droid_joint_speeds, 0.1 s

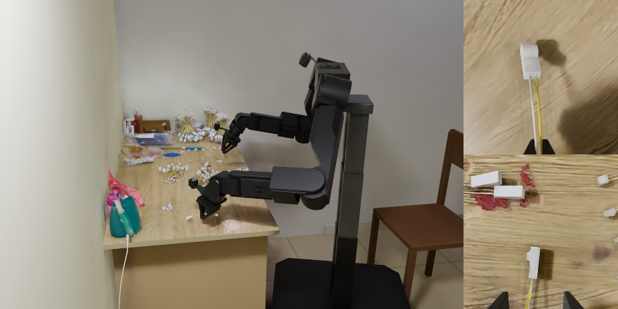R joints -14 31 13 -95 -34 4 72, 456 -276 61, 47 16 -87, 31 -95 0, 32. L joints 13 -48 -21 88 48 -12 -59, 428 363 39, 41 -18 -89, -42 -91 -1, 3. Camera 123 1777 798, 13 -93 -34, -99 -14 0

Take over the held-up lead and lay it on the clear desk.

[-0.12, -0.14, 0.07, 0.19, 0.15, -0.15, 0.05, 0.66, -0.01, 0.01, -0.03, -0.10, -0.03, -0.05, 0.10, 1.00]
